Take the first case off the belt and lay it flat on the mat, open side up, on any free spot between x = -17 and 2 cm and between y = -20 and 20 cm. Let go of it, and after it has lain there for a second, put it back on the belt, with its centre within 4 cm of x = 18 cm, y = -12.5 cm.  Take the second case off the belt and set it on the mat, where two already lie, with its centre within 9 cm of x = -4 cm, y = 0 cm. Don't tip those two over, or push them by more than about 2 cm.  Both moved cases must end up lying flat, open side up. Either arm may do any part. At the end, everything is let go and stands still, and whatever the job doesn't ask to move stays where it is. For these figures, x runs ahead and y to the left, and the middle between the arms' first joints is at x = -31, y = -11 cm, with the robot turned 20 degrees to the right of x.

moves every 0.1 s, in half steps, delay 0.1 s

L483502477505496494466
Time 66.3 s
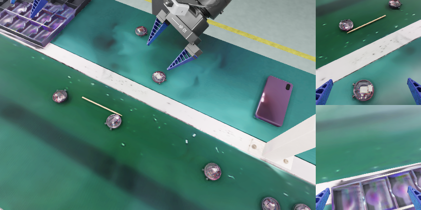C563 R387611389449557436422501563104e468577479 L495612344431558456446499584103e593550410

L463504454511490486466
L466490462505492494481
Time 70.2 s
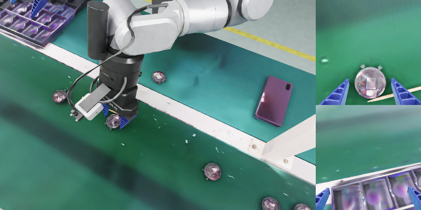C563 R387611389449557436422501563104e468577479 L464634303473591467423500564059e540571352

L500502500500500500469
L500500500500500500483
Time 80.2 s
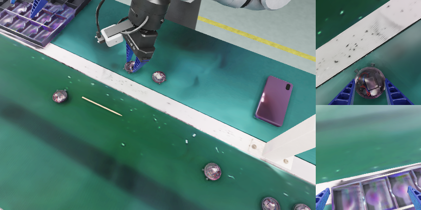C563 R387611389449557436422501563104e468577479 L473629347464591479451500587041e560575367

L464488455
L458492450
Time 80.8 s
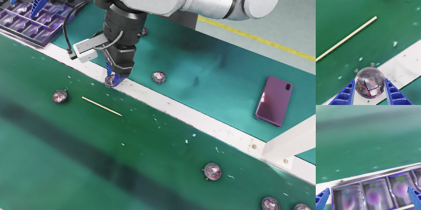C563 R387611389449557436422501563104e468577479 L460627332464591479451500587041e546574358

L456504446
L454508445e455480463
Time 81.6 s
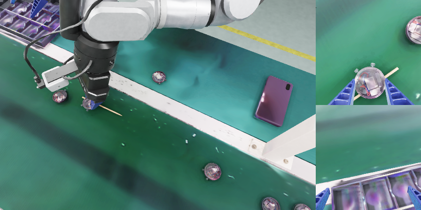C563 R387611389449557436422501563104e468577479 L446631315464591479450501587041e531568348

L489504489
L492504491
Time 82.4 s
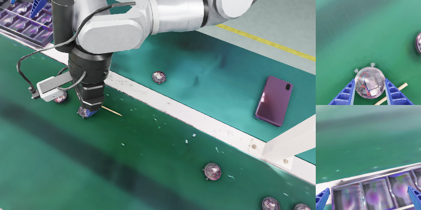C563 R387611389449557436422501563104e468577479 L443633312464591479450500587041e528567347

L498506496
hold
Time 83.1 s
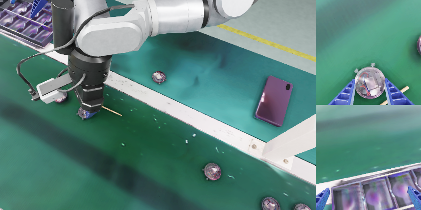C563 R387611389449557436422501563104e468577479 L443634311464591479450500587043e528566346

L500500500500500500513
hold
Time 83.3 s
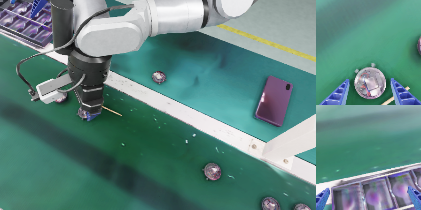C563 R387611389449557436422501563104e468577479 L443634311464591479450500587059e528566346

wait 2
L510486497500500500510
L518470493500500500510
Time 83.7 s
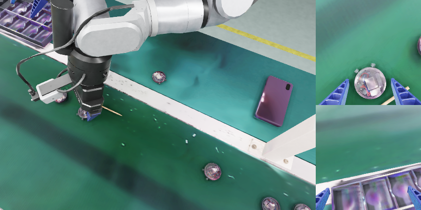C563 R387611389449557436422501563104e468577479 L443634312464591479450500587061e528566346

L540468480500492500506
L556474473500486500500
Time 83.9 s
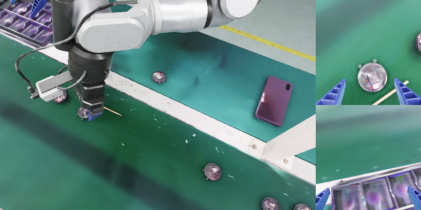C563 R387611389449557436422501563104e468577479 L446631311464591479450500586068e530566345

L551482476500488500500
L551486476500482500500
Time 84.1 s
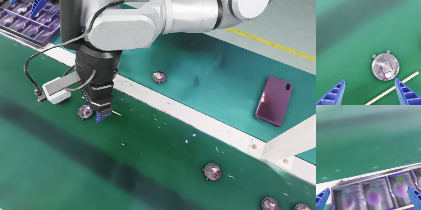C563 R387611389449557436422501563104e468577479 L452628307465591476445501584069e536566344

L562490472500472500500
L551494476498476499500
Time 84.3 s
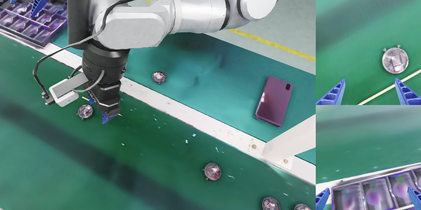C563 R387611389449557436422501563104e468577479 L456627306467591474439500580069e538567345

L550496478500476500500
L562494472500470500500
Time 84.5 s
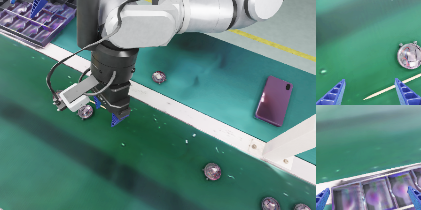C563 R387611389449557436422501563104e468577479 L461626304469591472433500574069e541567345

L554498473498476499500
L550498478500478500500
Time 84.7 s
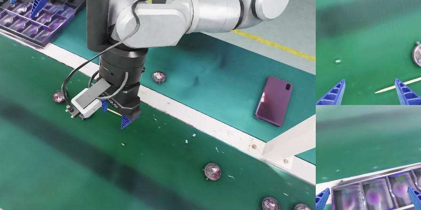C563 R387611389449557436422501563104e468577479 L468626300473591468425501566069e545568346

L562498472500472500500
L554498473498476499500
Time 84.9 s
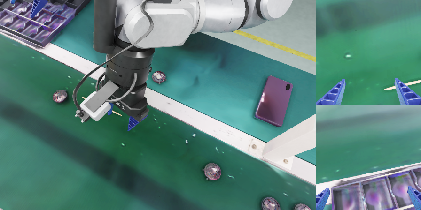C563 R387611389449557436422501563104e468577479 L474626298476591466418500558069e547568347

L551498476500476500500
L562498472500470500500
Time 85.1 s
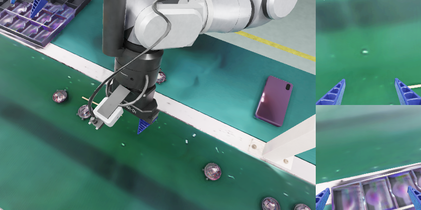C563 R387611389449557436422501563104e468577479 L477625296478591464415500553069e549569348

L554500476498476499500
L553502477498476499500
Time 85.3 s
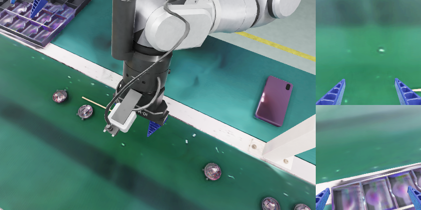C563 R387611389449557436422501563104e468577479 L484625293482591462410500543069e552569349

L564502473500470500500
L553502477500478500500
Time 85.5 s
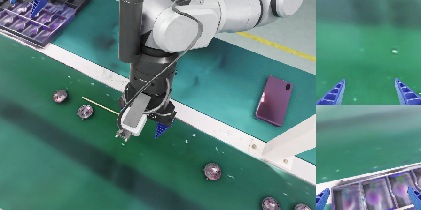C563 R387611389449557436422501563104e468577479 L490626291486591460406500533069e554569350

L552500475498476499500
L563500470500470500500
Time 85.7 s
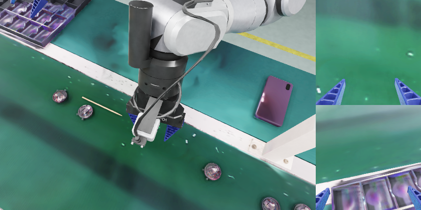C563 R387611389449557436422501563104e468577479 L493626289488591459404500528069e555569350

L553502477501476498500
L555504477501476498500
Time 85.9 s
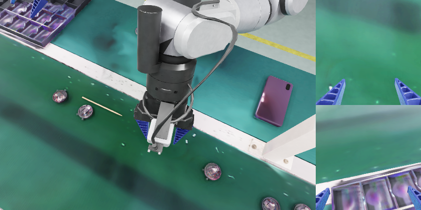C563 R387611389449557436422501563104e468577479 L499626287492591458402500518069e556569351

L565504472500470500500
L555504477498476499500
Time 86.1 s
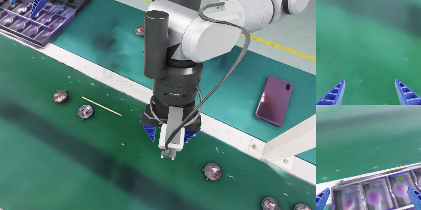C563 R387611389449557436422501563104e468577479 L504626284496591458400499509069e557569351

L553506477500476497500
L565506472501470498500
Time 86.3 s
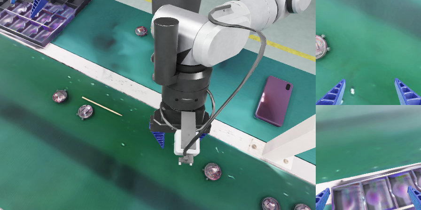C563 R387611389449557436422501563104e468577479 L510627281501591458400500499069e558569351

L553504477500476500500
L551506479498476499500
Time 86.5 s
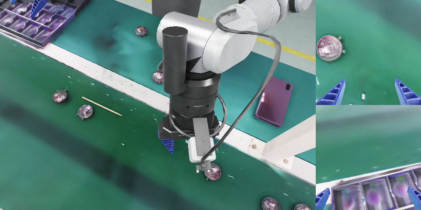C563 R387611389449557436422501563104e468577479 L515627279504591458400500491069e558569351

L553510477501474498500
L550508478501478498500
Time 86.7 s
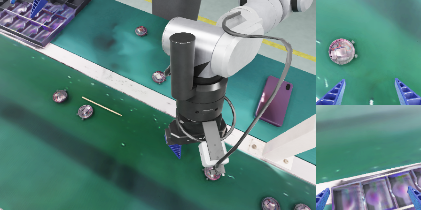C563 R387611389449557436422501563104e468577479 L521628277509591459402501480069e559569351

L531502483500486500500
L524504485498494499500
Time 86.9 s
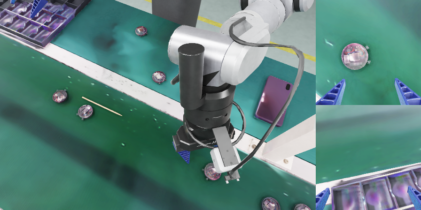C563 R387611389449557436422501563104e468577479 L524629276511591460403501476069e559569350

L524504485
L525506487e519492495
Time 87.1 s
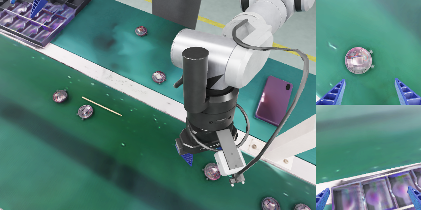C563 R387611389449557436422501563104e468577479 L526629274511591459403501475069e560568350

L523506490
L519506495
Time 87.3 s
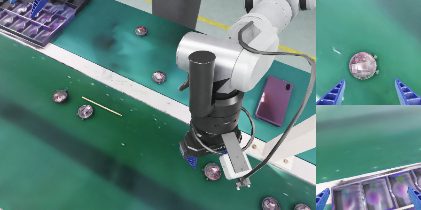C563 R387611389449557436422501563104e468577479 L528629273511591459403500475069e561567350

L512506497
L512504494
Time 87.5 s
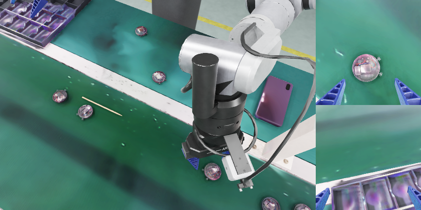C563 R387611389449557436422501563104e468577479 L529630272511591459403501475069e562567349

L512506494
L512508494
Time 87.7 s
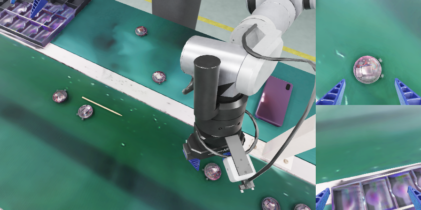C563 R387611389449557436422501563104e468577479 L530630272511591459403501475069e562567349

L512508494
L511504496
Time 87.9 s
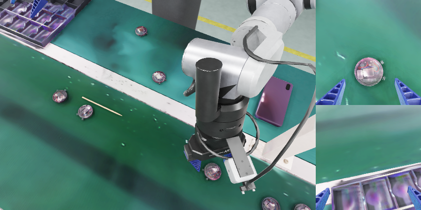C563 R387611389449557436422501563104e468577479 L530631272511591459403501475069e562567349

L507502498
L506500499
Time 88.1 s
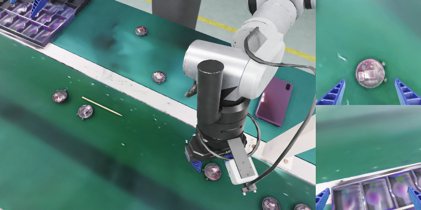C563 R387611389449557436422501563104e468577479 L531632271511591459403501475069e562567349

L504500498
L504500498
L504500498
hold
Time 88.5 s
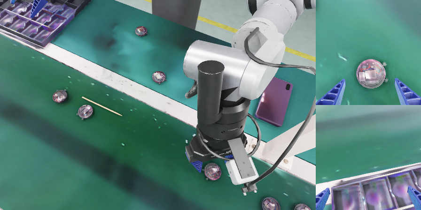C563 R387611389449557436422501563104e468577479 L531632271512591459403501475069e562567349

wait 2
L501504496
L502508491
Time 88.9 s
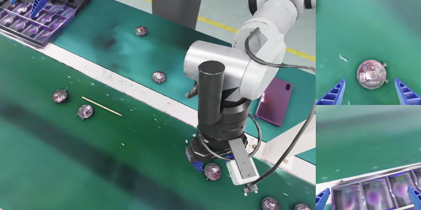C563 R387611389449557436422501563104e468577479 L531632271512591459403501474069e562567349

L500508490
L499506492
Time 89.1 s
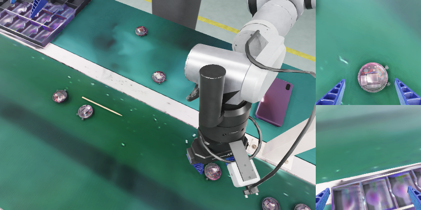C563 R387611389449557436422501563104e468577479 L532633270512591459403501474069e562567349

L498504496
L496504495500500503488
